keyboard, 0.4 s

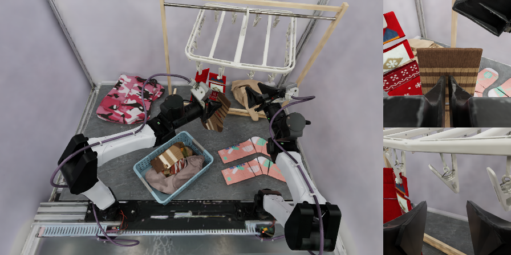R 240 511 540, -38 -39 84, 91 0 41, 49. L 112 558 497, 86 -9 51, 51 -1 -86, 3. Camera 891, 2 82 57, 100 -2 0

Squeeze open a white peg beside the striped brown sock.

L> d45 f17 w26 i1 l2 x2
